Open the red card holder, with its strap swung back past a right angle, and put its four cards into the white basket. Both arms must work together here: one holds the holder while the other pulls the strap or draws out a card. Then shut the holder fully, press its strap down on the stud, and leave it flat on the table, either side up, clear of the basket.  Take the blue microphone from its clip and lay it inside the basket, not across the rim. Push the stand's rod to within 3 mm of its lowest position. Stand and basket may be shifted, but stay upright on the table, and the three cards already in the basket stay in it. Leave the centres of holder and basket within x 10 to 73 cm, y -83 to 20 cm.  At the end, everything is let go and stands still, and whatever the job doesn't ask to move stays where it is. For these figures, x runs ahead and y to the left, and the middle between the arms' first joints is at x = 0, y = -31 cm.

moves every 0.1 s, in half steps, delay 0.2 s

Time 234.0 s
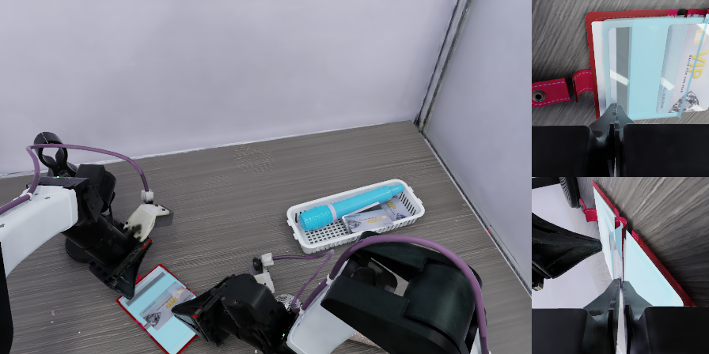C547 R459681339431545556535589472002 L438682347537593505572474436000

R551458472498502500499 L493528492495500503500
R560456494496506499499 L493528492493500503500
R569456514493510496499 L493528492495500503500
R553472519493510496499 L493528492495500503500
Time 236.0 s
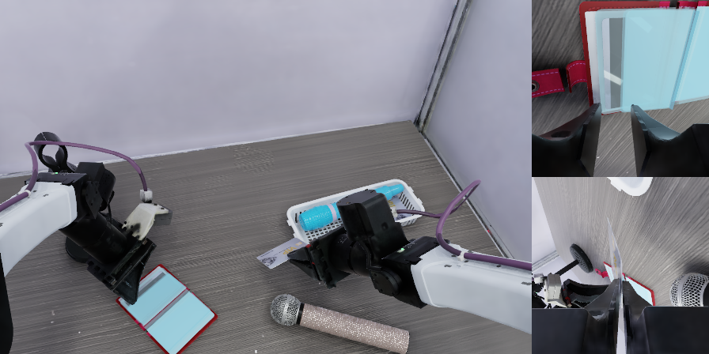C547 R511663356460571558536571439001 L438680345537593502573472438032

R567492549482506490499 L514456493509500498515
R571502550480506490499 L516460491507500497514
R573512550478506489499 L518462492509500498510
R548514533481502494499 L517462497509500498500
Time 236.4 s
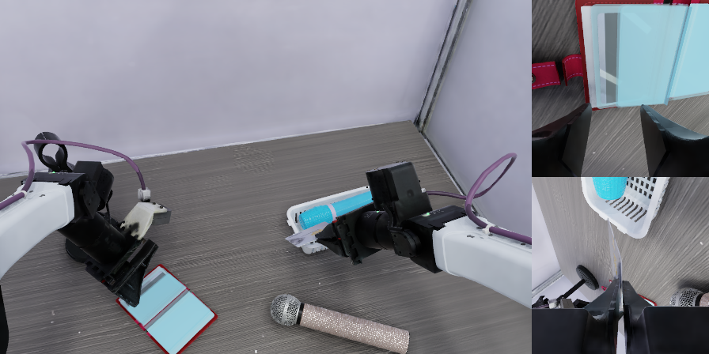C547 R523659364468576557534565432001 L438679344537593502574472439053

R546512534483502494499 L516460499511500496515
R550508537483504494499 L518460502511500496515
R559506549483506494499 L518460500511500496511
R554506546487506495499 L518460502511500496500
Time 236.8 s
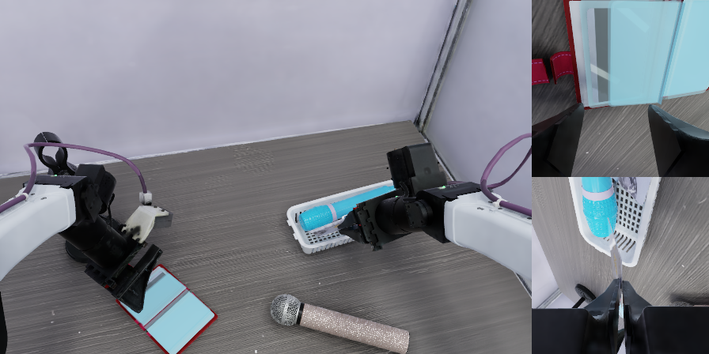C547 R533661369475582552534557425001 L439679342537593502575472440068

R544508536487504495499 L516460503511502496500
R533510527489502496499 L513460505511502496500
R535508530488502498499 L513462507511502496500
R534508532490504498499 L513460507511502496500
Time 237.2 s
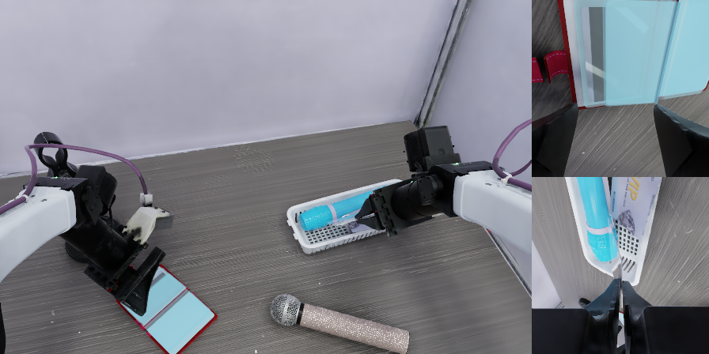C547 R541661374480586548531552420001 L440679341537593502575472440073

R529508528492502498499 L511464506511502496500
R521508525492500498499 L509476504507502497500
R519506524494500499499 L506492501
R521506527 L505506497
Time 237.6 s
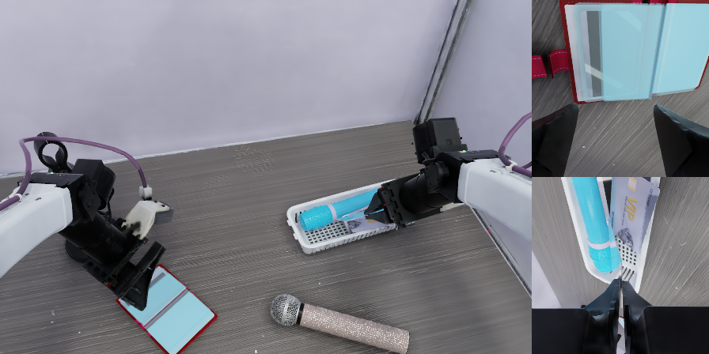C547 R546661377483588545530548418001 L441674342537593506574474438073

R521506527494502499499 L503508496
R521506525494502499499 L503508496
R515506524 L501508496
R512506519 L500508498
